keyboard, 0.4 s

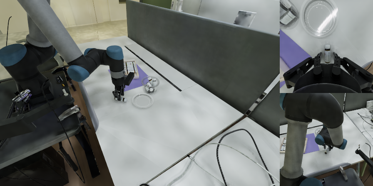R -118 543 588, 0 100 0, -28 0 -96, 42. Camera 583, 0 66 75, 100 0 0

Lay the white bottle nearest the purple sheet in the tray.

> f1 x8
